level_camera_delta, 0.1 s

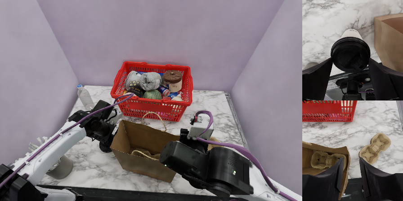R 136 502 227, 12 50 86, 99 -1 -13, 36. L -209 683 318, 13 95 29, 91 0 -42, 77. Camera 833, 0 76 65, 100 -1 0

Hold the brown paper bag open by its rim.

R495513500499500500499 L500500500500500500497
